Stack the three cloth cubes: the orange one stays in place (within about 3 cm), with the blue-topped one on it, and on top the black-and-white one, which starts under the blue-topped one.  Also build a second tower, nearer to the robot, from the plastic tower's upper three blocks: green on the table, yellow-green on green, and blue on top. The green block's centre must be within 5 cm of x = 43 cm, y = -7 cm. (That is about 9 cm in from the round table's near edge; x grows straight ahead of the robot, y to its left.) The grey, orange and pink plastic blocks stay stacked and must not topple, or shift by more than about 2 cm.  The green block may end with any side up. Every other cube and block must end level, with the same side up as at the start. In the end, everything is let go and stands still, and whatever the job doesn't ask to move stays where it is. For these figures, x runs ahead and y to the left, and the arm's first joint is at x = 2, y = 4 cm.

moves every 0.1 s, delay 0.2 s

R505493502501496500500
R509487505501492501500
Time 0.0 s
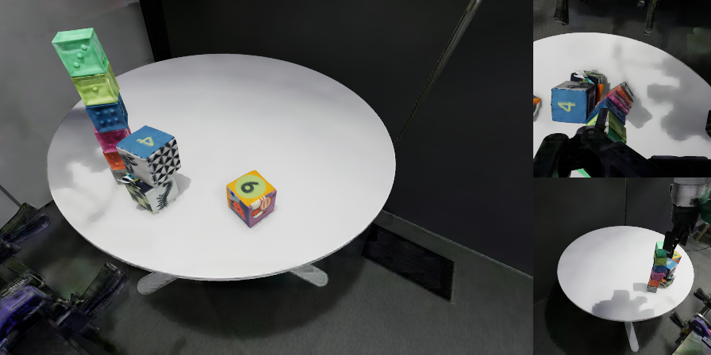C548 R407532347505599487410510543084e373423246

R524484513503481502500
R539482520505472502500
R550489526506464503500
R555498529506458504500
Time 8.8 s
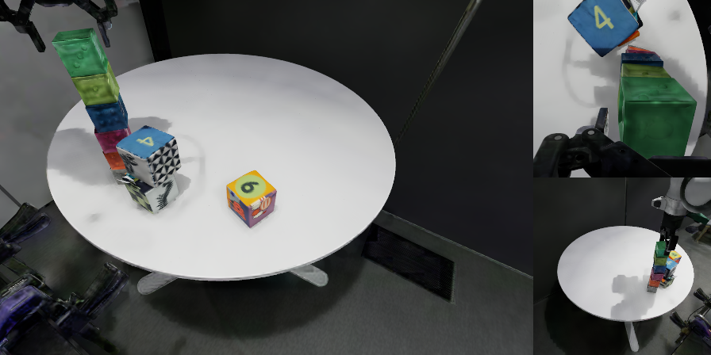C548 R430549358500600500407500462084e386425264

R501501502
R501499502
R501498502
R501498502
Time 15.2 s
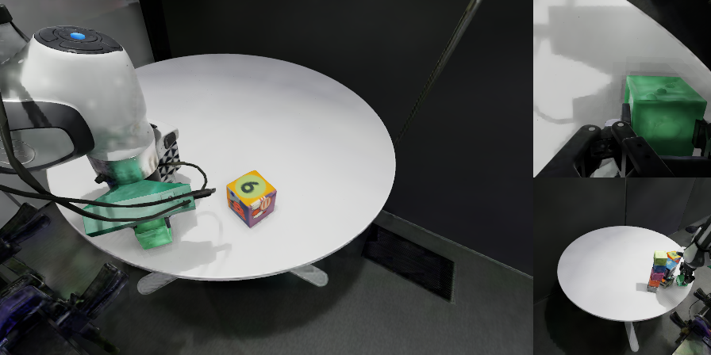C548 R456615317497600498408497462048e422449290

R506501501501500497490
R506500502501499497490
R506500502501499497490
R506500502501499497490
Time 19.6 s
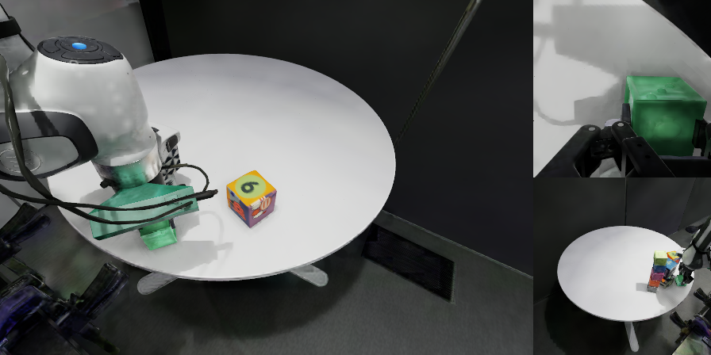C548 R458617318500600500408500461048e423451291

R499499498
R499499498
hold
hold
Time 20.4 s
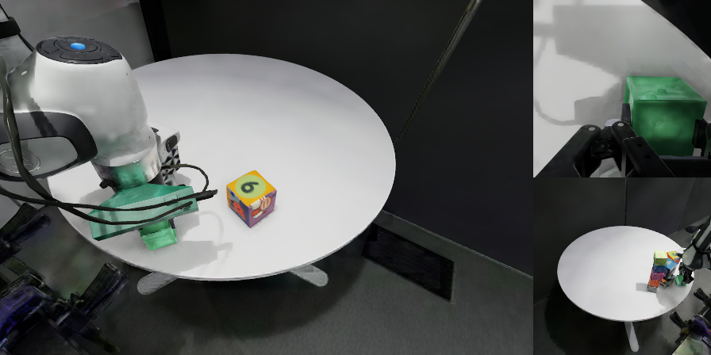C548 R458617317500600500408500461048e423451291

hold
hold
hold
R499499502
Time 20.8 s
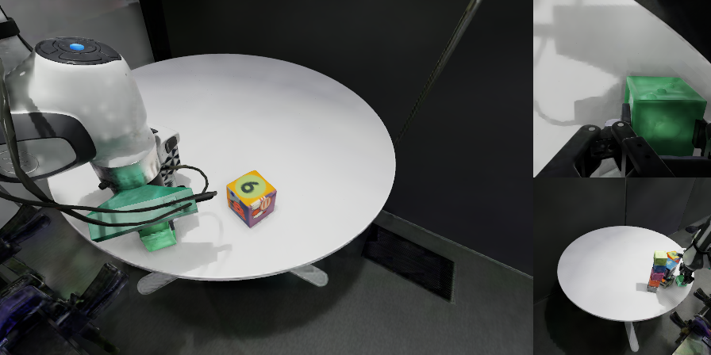C548 R457617317500600499408500461048e423451291

R500499502
R500499502
R500499502
R500499502500500500536
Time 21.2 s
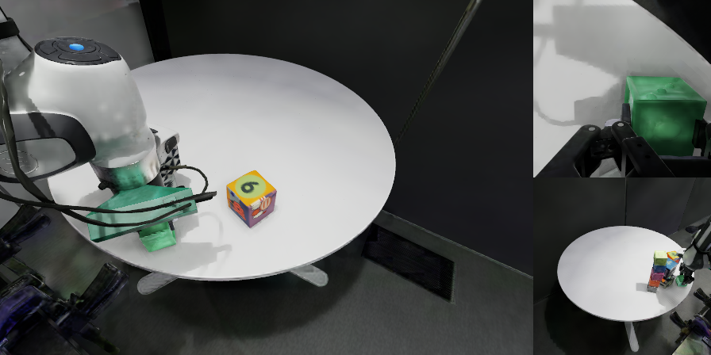C548 R457617317500600499408500461048e423451291

R500499502500500500536
R500499502500500500536
R500498502500500500529
R498490500500500500521
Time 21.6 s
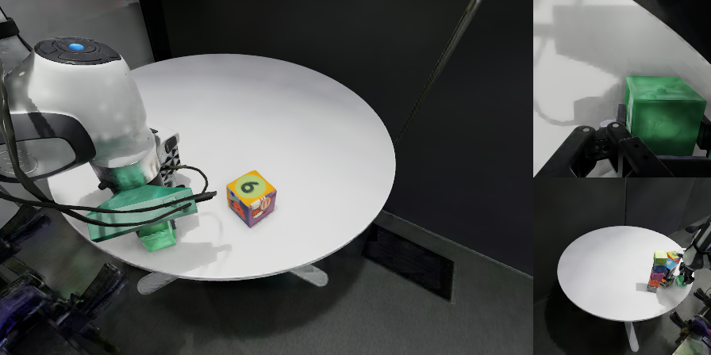C548 R457617317500600499408500461059e423451291

R496481498500501500513
R495462497
R495446497
R493427503
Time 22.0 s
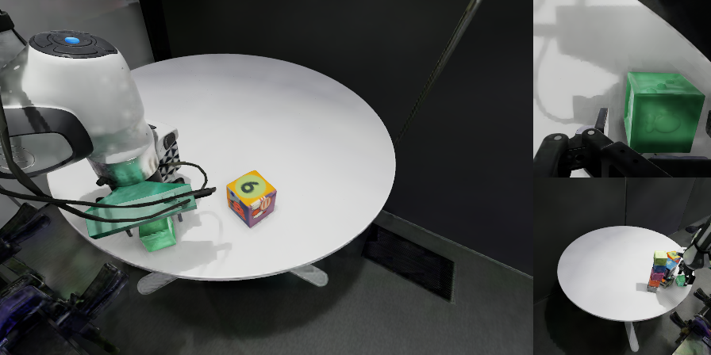C548 R457614317500600500408500461084e421448290

R491415507500502501500
R485409514500503501500
R480409519500503500500
R475414525500504500500
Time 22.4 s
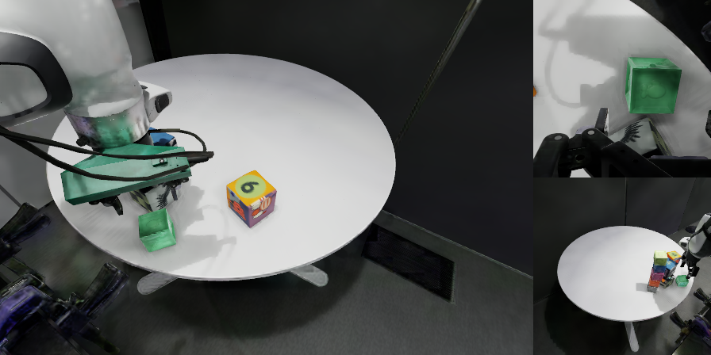C548 R457596319500600500408500462084e409437281

R473420530500504500500
R472428537500504499500
R472433542499504499500
R472441551499504499500
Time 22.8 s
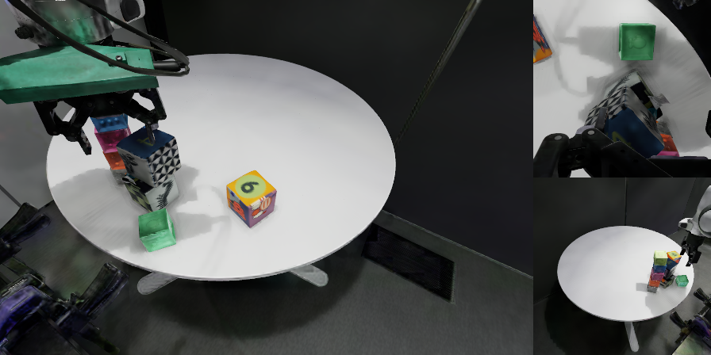C548 R450571329499600501407499464084e394426265

R471448558499504499500
R474463558498503499500
R477475556498503499500
R484492546497503499500
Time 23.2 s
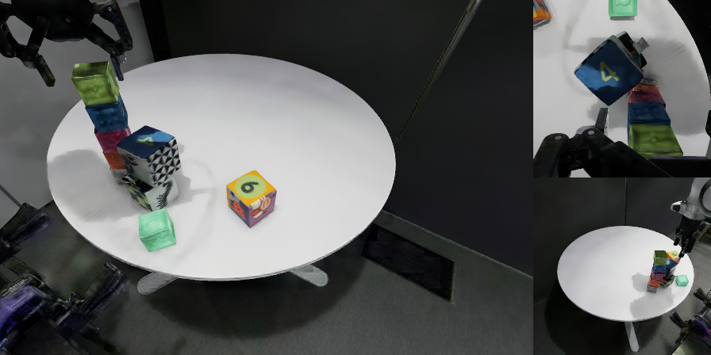C548 R438552343499600502406500467084e386424257

R490505538497503500500
R498515527497502500500
R504519519497502500500
R507516514
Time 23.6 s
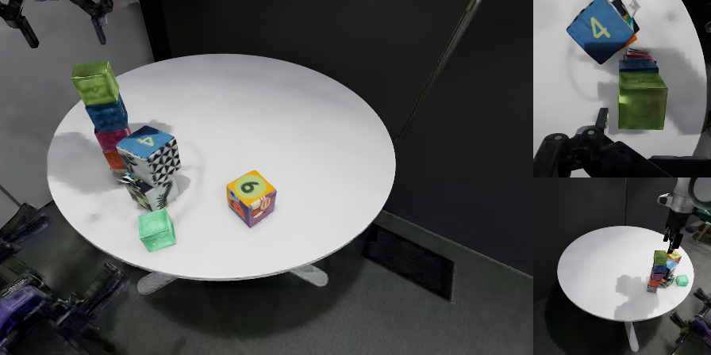C548 R431547355500600502405500468084e385424259

R508511513
R508507513
R508505513
R507504511
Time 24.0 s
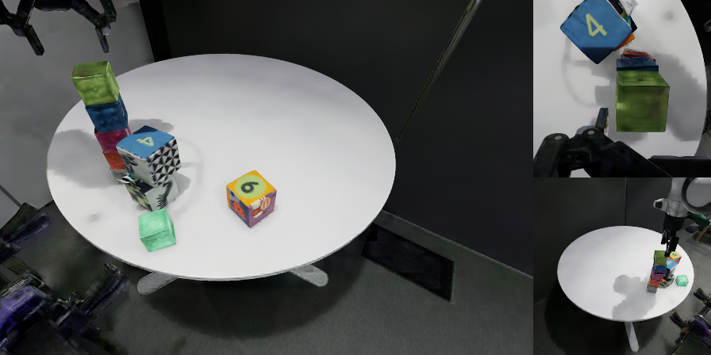C548 R430550356499600500405499469084e387425263

R505504508
R504503504
R503501501
R502500498
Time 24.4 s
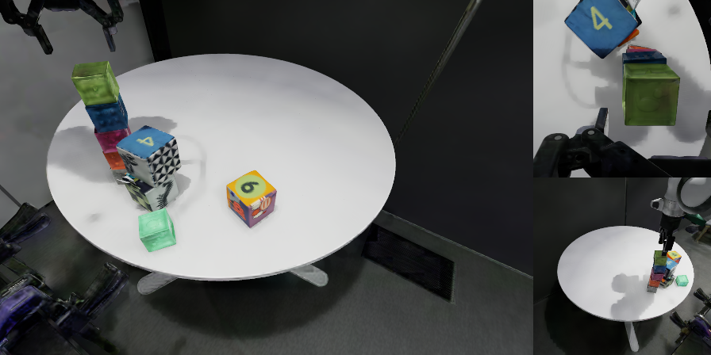C548 R431551360499600500405499470084e388425266

R502498497
R501498497
R500498497
R499498498
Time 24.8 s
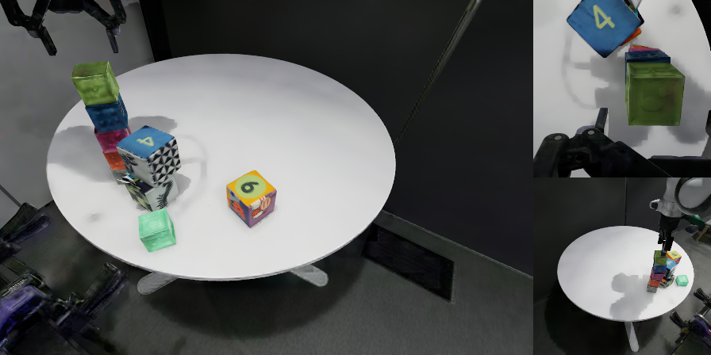C548 R432552360500600499405499470084e388426267

R499498498
R499498498
R499498498
R499498498
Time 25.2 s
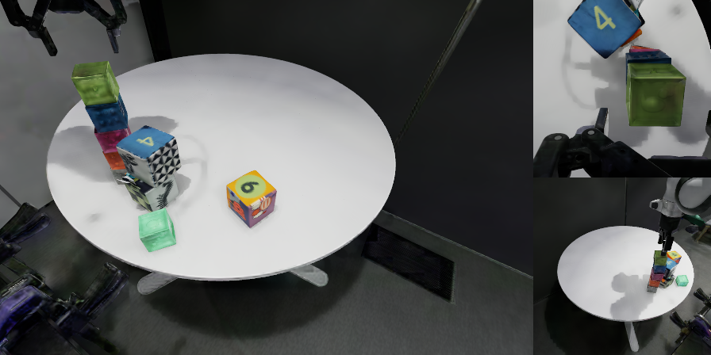C548 R432552360500600499405500470084e388426267

R499499498
R499500497
R498501497
R498501497
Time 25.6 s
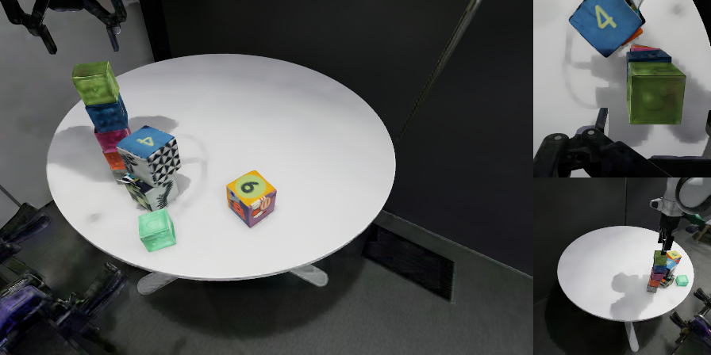C548 R432551360500600500405500470084e388426267

R499501498
hold
hold
hold
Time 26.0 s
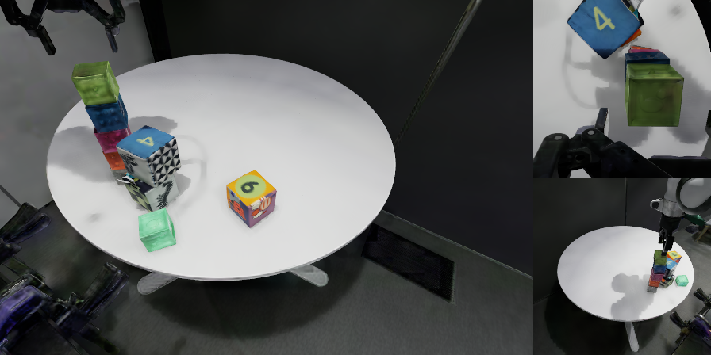C548 R432551359500600500405500470084e388425266

hold
hold
hold
hold
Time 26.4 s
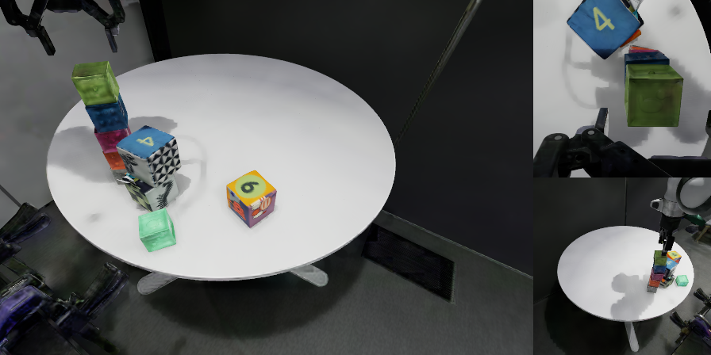C548 R432551359500600500405500470084e388425266

hold
hold
hold
hold
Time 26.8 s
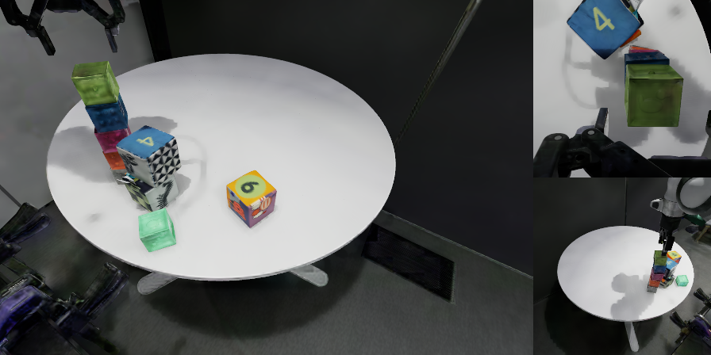C548 R432551359500600500405500470084e388425266

hold
hold
hold
hold
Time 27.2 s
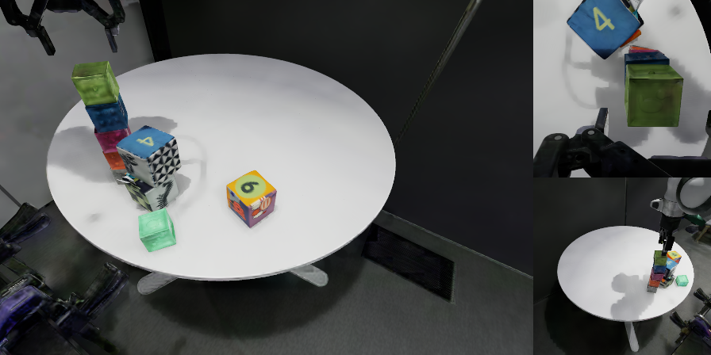C548 R432551359500600500405500470084e388425266

hold
hold
hold
hold
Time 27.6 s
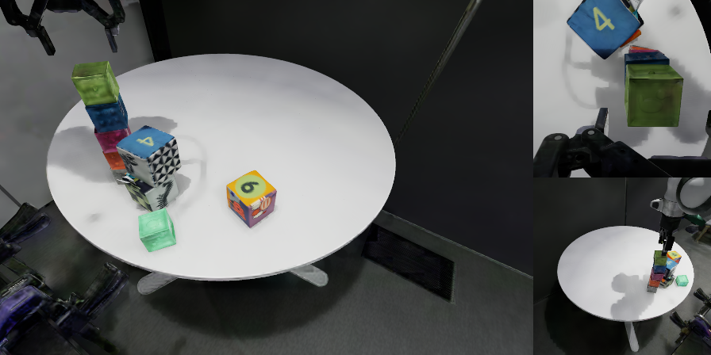C548 R432551359500600500405500470084e388425266

hold
hold
hold
hold
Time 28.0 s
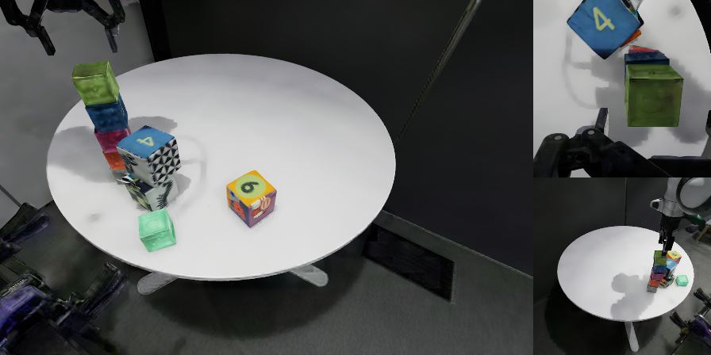C548 R432551359500600500405500470084e388425266

hold
hold
hold
hold
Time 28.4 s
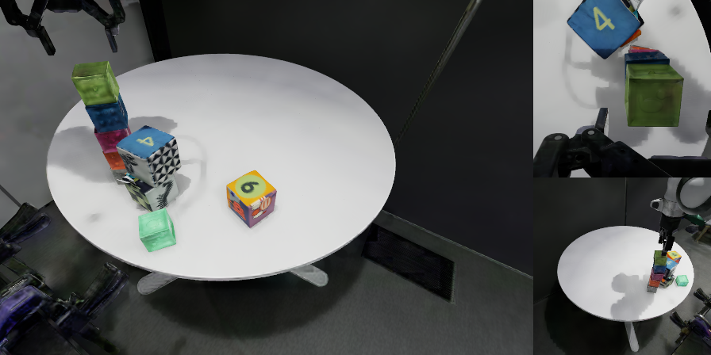C548 R432551359500600500405500470084e388425266

hold
hold
hold
hold
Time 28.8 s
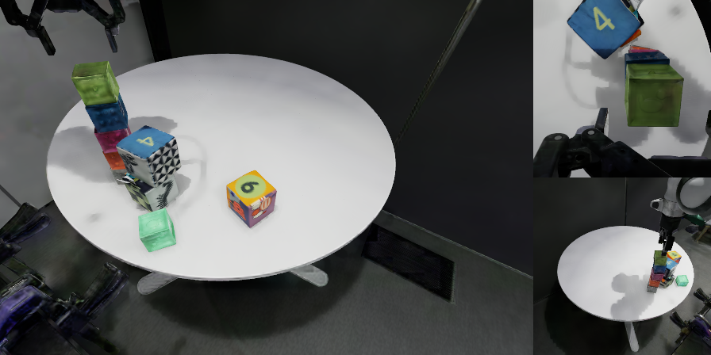C548 R432551359500600500405500470084e388425266

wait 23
R500507499500498500500
R500514498500496500500
R500524497500495500500
R500531497500496500500
R500533497500497500500
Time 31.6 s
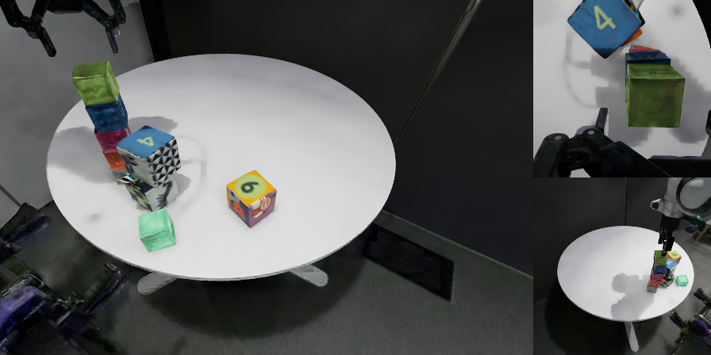C548 R432552359500600500405500469084e388426267

R500532498
R500522499
R500513499
R500506499
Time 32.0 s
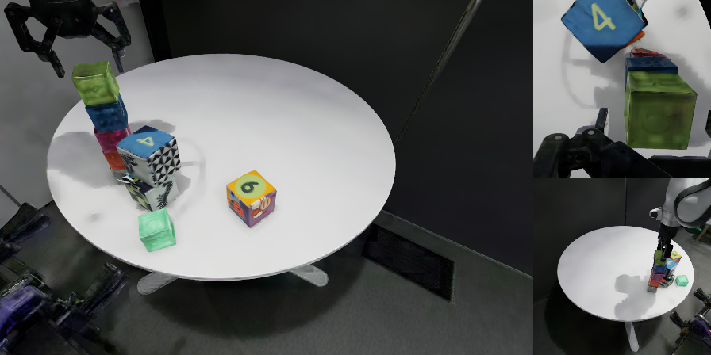C548 R432561359500600500406500467084e390427271

R500502499
hold
hold
hold
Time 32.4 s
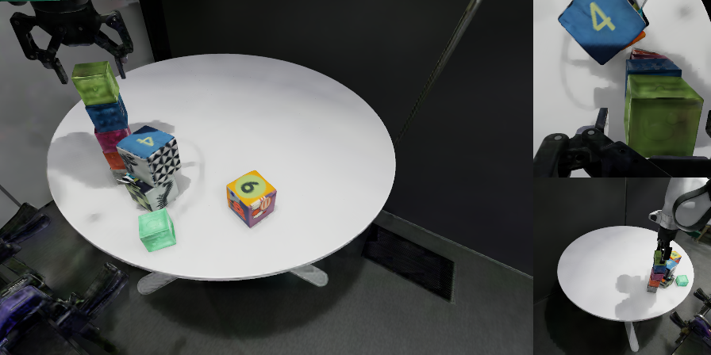C548 R432563359500600500406500466084e391427273

hold
hold
hold
hold
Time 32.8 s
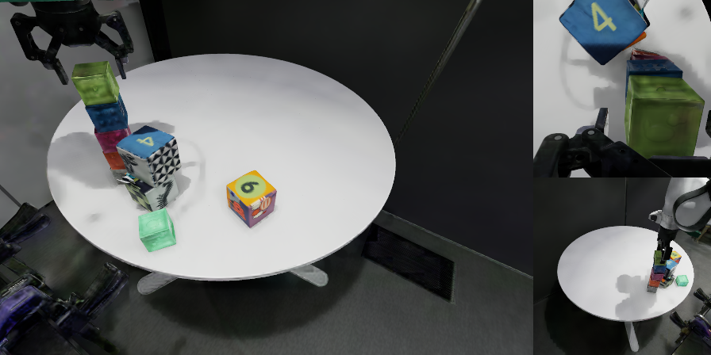C548 R432563358500600500406500466084e391427273

hold
hold
hold
hold
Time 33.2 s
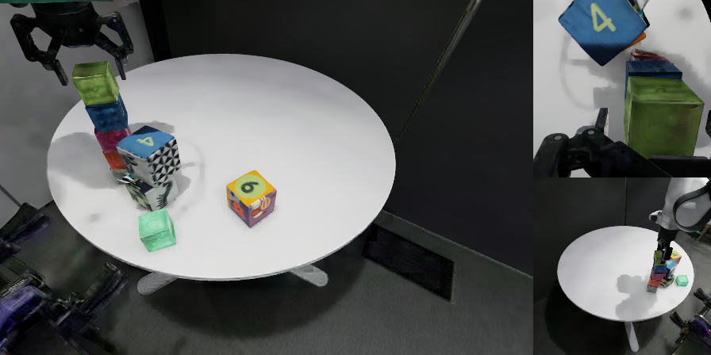C548 R432563358500600500406500466084e391427273

hold
hold
hold
hold
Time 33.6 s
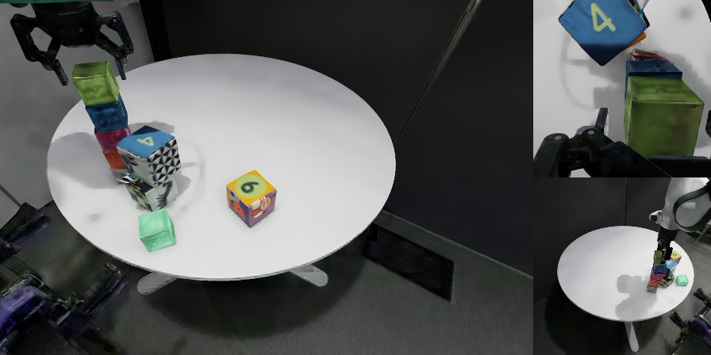C548 R432563358500600500406500466084e391427273

hold
hold
hold
hold
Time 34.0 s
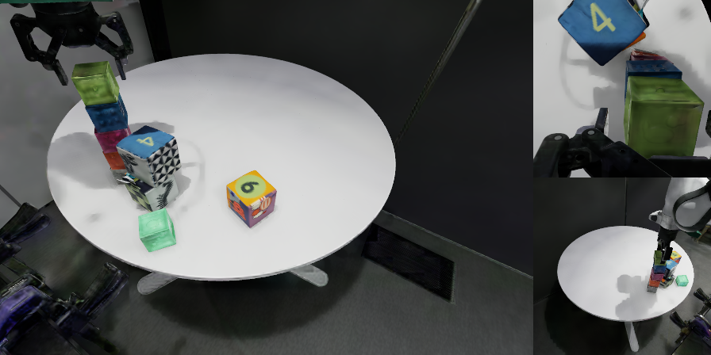C548 R432563358500600500406500466084e391427273

hold
hold
hold
hold
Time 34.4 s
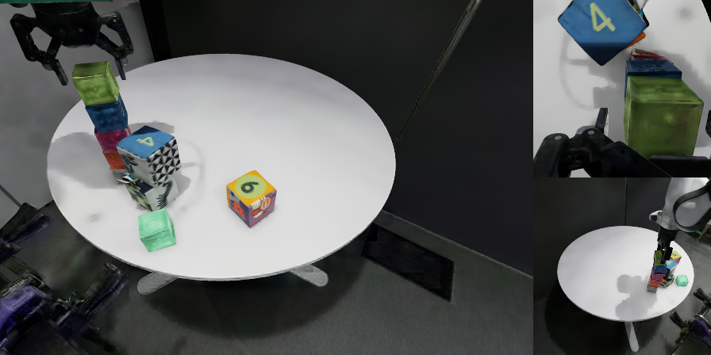C548 R432563358500600500406500466084e391427273

hold
hold
hold
hold
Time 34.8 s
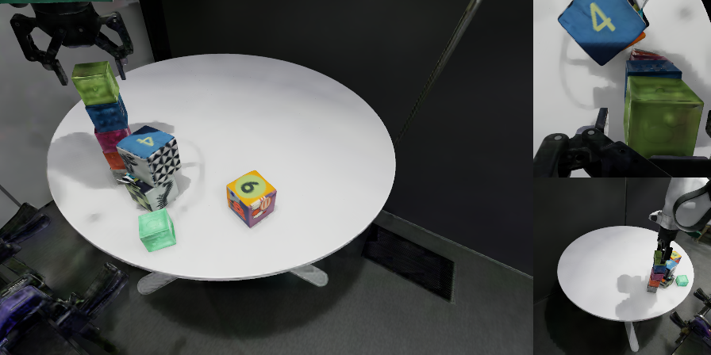C548 R432563358500600500406500466084e391427273

hold
hold
R500500501500500500460
R500500501500500500460
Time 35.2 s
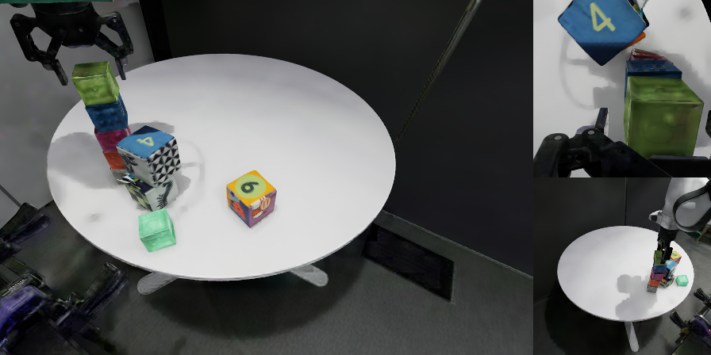C548 R432563358500600500406500466084e391427273

R500500500500500500460
R500500500500500500460
R500500500500500500460
R500500500500500500460
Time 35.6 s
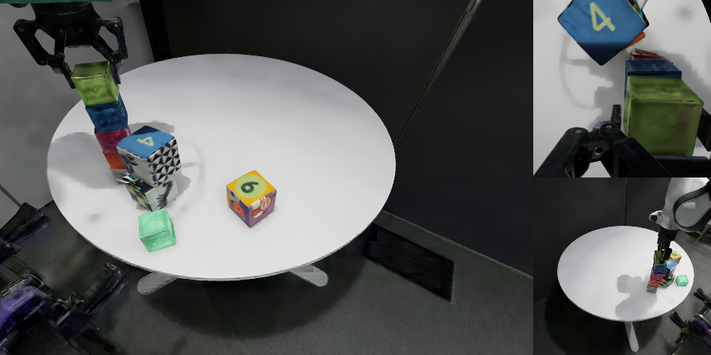C548 R432563358500600500406500466059e391427273

R500500500500500500460
R500500500499500500460
R499494497499500500460
R498488495
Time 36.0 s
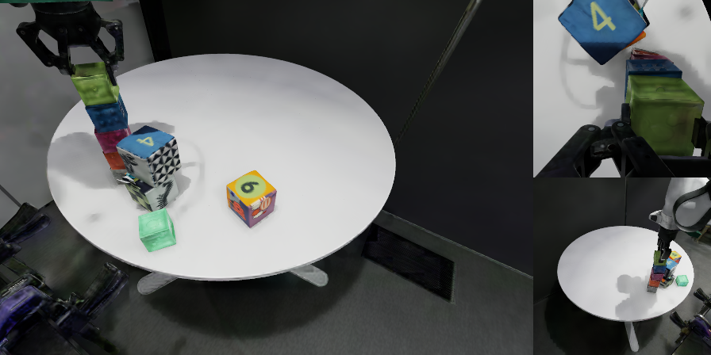C548 R432563358500600500406500466048e391427272

R499476491
R501463486
R505461468
R510464452
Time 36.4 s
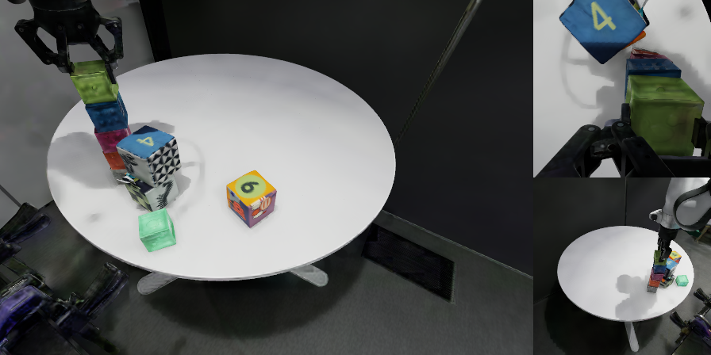C548 R432561358500600501406500466048e390427271

R515482430499499500490
R517498414
R518518409499498500490
R519532413
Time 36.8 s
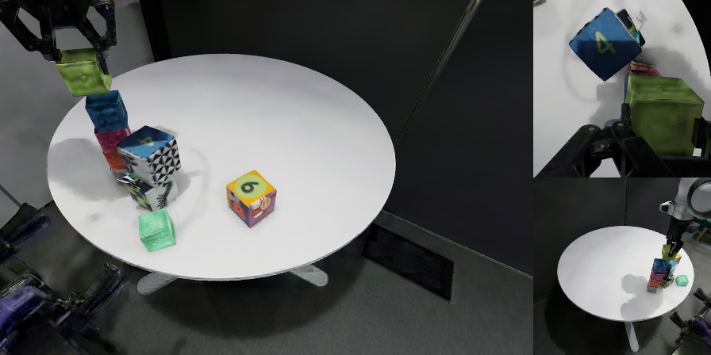C548 R436554347499600500406500466048e387424261

R523547427501497498490
R527557439501497498490
R533566460500496498490
R539574476499497499490
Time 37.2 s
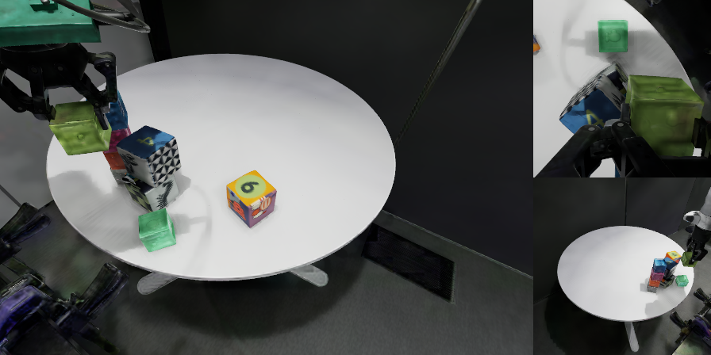C548 R442564323499600501406499465048e387424254

R539575494498497500490
R538574504497498500490
R532564510497498499490
R524555513498498499490
